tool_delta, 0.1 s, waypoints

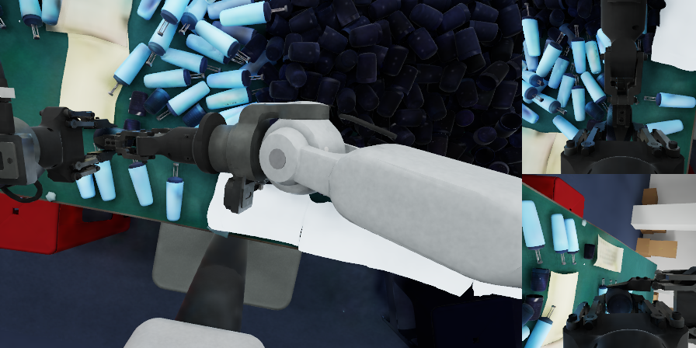R -227 500 -5, -91 41 5, -41 -91 -7, 36. L -224 503 -3, 19 98 8, 0 8 -100, 35. Camera 721, 1 99 -12, 100 -1 0

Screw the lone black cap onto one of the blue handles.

R500500499500500499464 L499500500500500500518
